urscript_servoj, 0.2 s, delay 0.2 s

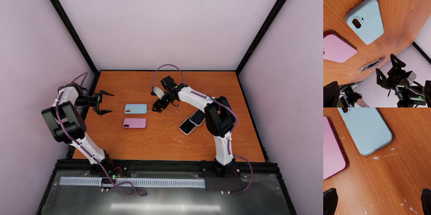R joints 37 119 93 -36 -22 -17, 366 47 89, 12 56 -82, 87 -46 -19, 89. L joints 27 106 80 -73 54 -34, 338 319 148, 28 -77 -58, 81 -14 57, 89. Camera -118 0 851, 52 2 -85, 2 -100 -2
servoj([0.6476, 2.0789, 1.6223, -0.6244, -0.3890, -0.2958]) # right
rq_move(2) # right
servoj([0.4636, 1.8429, 1.3888, -1.2808, 0.9406, -0.5945]) # left
rq_move(2) # left

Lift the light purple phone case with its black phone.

servoj([0.5388, 1.9117, 1.4459, -0.6024, -0.3359, -0.1736]) # right
rq_move(0) # right
servoj([0.2675, 1.7156, 1.1919, -0.8290, 1.0452, -0.8995]) # left
rq_move(0) # left
